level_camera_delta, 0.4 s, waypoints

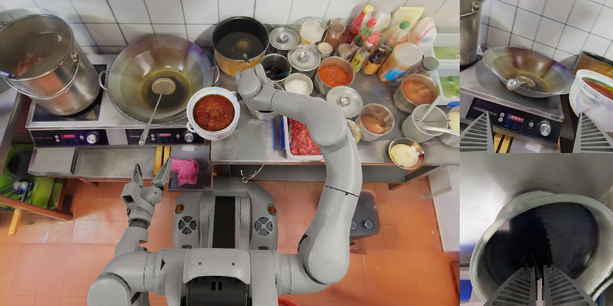R 171 1091 632, 33 90 29, -23 -23 95, 8. L -279 1042 345, 2 35 93, 95 -30 9, 119. Camera 1405, 0 94 35, 100 0 0

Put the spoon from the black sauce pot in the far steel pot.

R542390499500501499492 L500500500500500500499
